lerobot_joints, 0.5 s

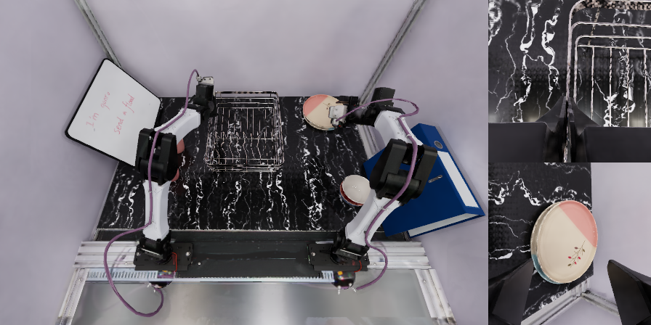R joints -17 112 90 -32 -47 -103, 510 -350 167, 60 59 -54, 70 -5 72, 86. L joints -16 130 104 -11 -13 -12, 594 170 107, 82 0 -58, 2 -100 4, 3. Camera -120 11 854, 51 1 -86, 0 -100 -1
{"right_j1.pos": -16.8, "right_j2.pos": 112.1, "right_j3.pos": 89.7, "right_j4.pos": -31.8, "right_j5.pos": -47.1, "right_j6.pos": -103.2, "right_grip.pos": 99, "left_j1.pos": -16.1, "left_j2.pos": 129.5, "left_j3.pos": 104.0, "left_j4.pos": -11.3, "left_j5.pos": -12.5, "left_j6.pos": -11.9, "left_grip.pos": 3}

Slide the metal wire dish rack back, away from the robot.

{"right_j1.pos": -16.9, "right_j2.pos": 111.7, "right_j3.pos": 90.1, "right_j4.pos": -39.3, "right_j5.pos": -45.5, "right_j6.pos": -101.4, "right_grip.pos": 100, "left_j1.pos": -12.8, "left_j2.pos": 138.8, "left_j3.pos": 121.3, "left_j4.pos": -19.5, "left_j5.pos": -10.5, "left_j6.pos": -8.6, "left_grip.pos": 0}
